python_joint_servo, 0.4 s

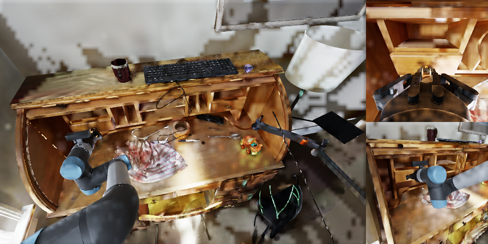R joints -162 -40 80 -199 -106 6, 821 331 370, 94 0 -35, 1 -100 0, 20. Camera 177 -14 1054, 66 -14 -74, -22 -98 -1
arm.servo_j([-2.831, -0.697, 1.397, -3.473, -1.858, 0.105])
arm.gripper.move(0.020)

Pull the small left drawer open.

arm.servo_j([-2.821, -0.728, 1.455, -3.497, -1.875, 0.112])
arm.gripper.move(0.000)
